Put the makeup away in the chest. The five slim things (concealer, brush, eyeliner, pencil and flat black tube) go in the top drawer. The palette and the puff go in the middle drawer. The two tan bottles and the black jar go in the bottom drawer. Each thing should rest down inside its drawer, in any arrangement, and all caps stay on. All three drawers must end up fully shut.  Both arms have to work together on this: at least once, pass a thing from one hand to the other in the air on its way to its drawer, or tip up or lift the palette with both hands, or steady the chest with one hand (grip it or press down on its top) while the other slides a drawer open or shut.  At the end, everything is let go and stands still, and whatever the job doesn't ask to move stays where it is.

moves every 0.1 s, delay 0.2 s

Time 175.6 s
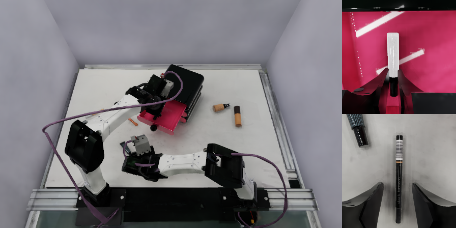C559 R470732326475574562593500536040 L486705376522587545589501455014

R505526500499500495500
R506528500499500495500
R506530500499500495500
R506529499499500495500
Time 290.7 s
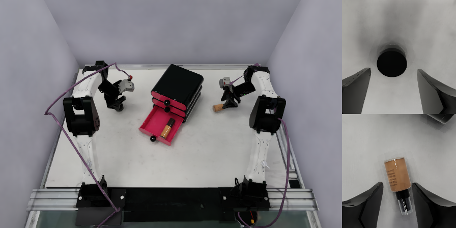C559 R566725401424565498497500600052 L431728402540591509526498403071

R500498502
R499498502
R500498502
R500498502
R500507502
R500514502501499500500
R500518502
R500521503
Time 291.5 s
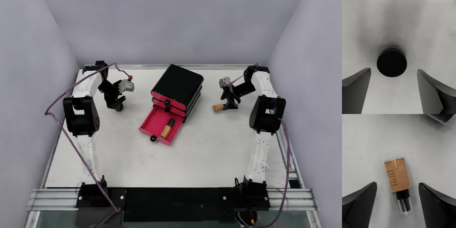C559 R566726401424565498497500600059 L431728402540591509526498403071

R500522503
R500522503
R500520503
R500519503
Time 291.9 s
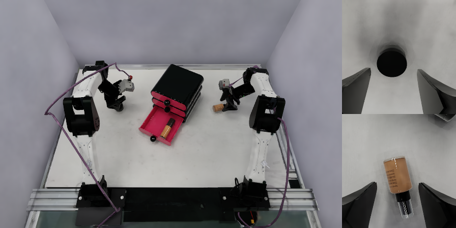C559 R566729401424565497496500600059 L431728402540591509526498403071

R500518503
R500518502
R500515502
R500513502
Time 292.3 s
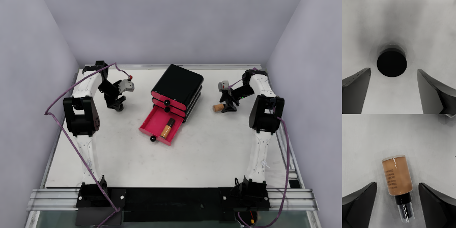C559 R566732401424565498496499600059 L431728402540591509526498403071

R500510502
R500510501
R500509501
R500509501
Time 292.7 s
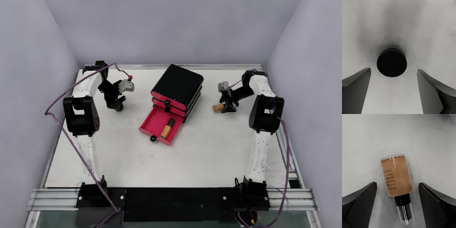C559 R566733401424565498496499600059 L431728402540591509526498403071

R500509501
R500509501
R500509501
R500509501
R500509501
R500508500
R500506500
R500502500
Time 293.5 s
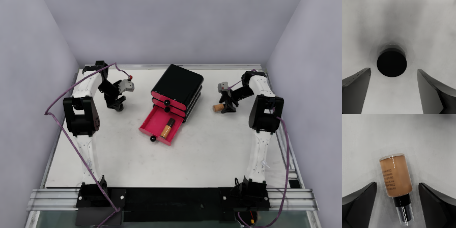C559 R566735401424565498496499600059 L431728402540591509526498403071

R500500501
hold
hold
R501500500500499500460
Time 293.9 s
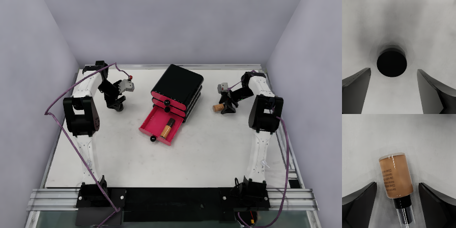C559 R566735401424565498496499600059 L431728402540591509526498403071

R501500500500499500460
R501499500500499500460
R500499500499500499463
R500499500499500499463
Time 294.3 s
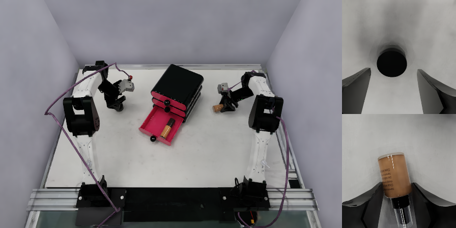C559 R566736401424564498496498600038 L431728402540591509526498403071

R501499500499500499463
R500484499498500498490
R498470497497501497490
R489457489491503492490
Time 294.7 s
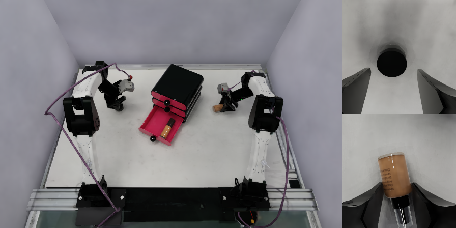C559 R566735401424564498496498600038 L431728402540591509526498403071

R481449479485505487490
R473446471482507483490
R470440467482508480490
R473439466484511477490
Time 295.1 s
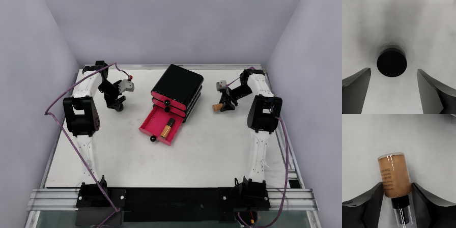C559 R560729397429569490499513599038 L431728402540591509526498403071

R478442465485513476490
R482449465486516474490
R483454465487517474490
R483457465489518473490
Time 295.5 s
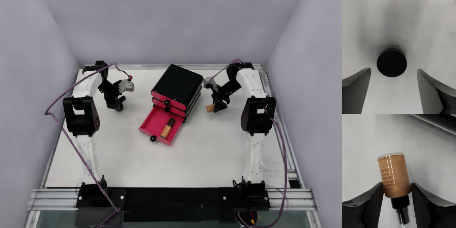C559 R551719389440578484508526596038 L431728402540591509526498403071

R483459465491519473490
R484461466494520473490
R484462467496522473490
R485464469499523473490
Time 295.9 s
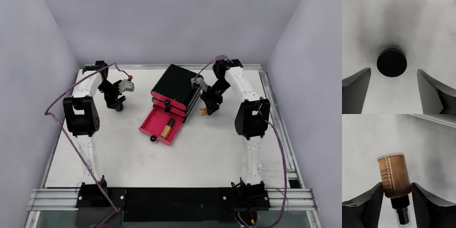C559 R543712380456588480527534590038 L431728402540591509526498403071

R485468469500524473490
R485471472503525474490
R485473474506525475490
R484474478509526476490
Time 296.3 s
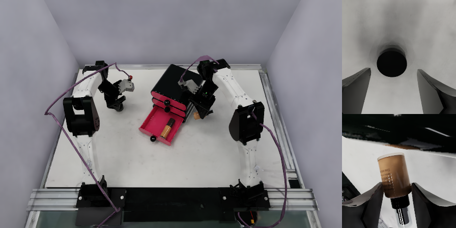C559 R534707372473595482549529582038 L431728402540591509526498403071

R483474480512527477490
R482476484515527479490
R481476488518528481490
R480476493521528484490
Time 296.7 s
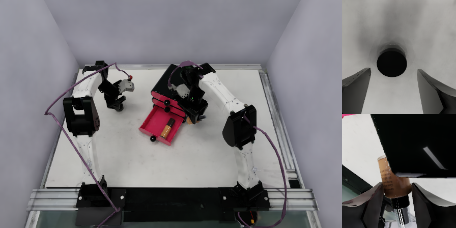C559 R525706363493599489570513570038 L431728402540591509526498403071

R478476497524528486490
R475478502526528489490
R474481505527527491490
R473485509528527493490
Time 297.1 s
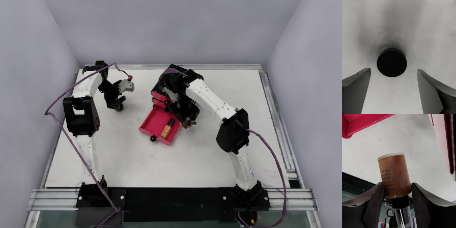C559 R517705359504600500583497556038 L431728402540591509526498403071

R473490512528527494490
R473495515529528495490
R472498518529527497490
R472499522530527499490
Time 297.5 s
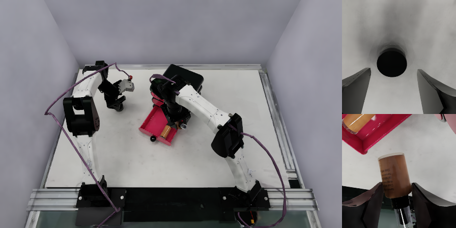C559 R507704357513598517592482534038 L431728402540591509526498403071

R471497525531526501490
R471496528532526503490
R472495529533525505490
R474495531533525506490
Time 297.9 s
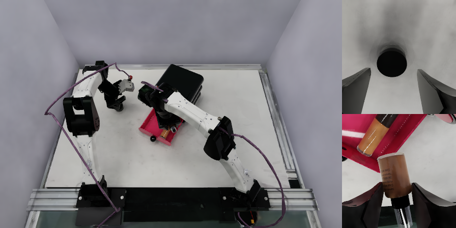C559 R499707359518594529597477513038 L431728402540591509526498403071

R474494533533524507490
R474494535533524509490
R475494536534524509490
R476493536534523510490
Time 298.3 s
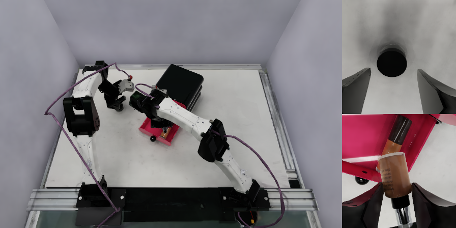C559 R491712364522587544597482487038 L431728402540591509526498403071

R476491537535523511490
R477491538535522512490
R479490538534520513490
R483486533530516511490
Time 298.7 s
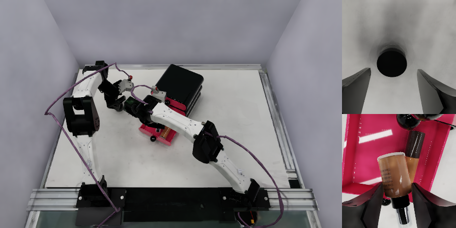C559 R485718370526579555594493466038 L431728402540591509526498403071

R488487529526513508490
R493490525521510505490
R496494521519508503490
R498494519517506502490
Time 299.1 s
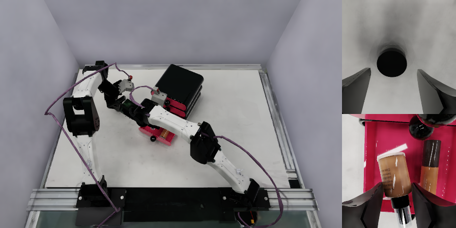C559 R481719374526574562590505457038 L431728402540591509526498403071

R499492518516505501490
R497487519517505502490
R497484520517505503490
R499486519517505502490
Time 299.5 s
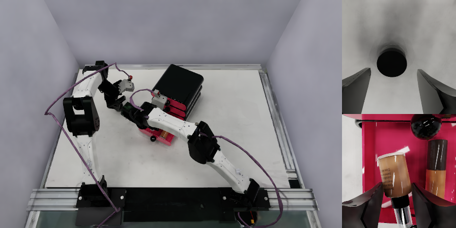C559 R481723375527573563589507455038 L431728402540591509526498403071

R500485517515505501490
R500480517515504501490
R500476517515504501490
R500477516515504501490
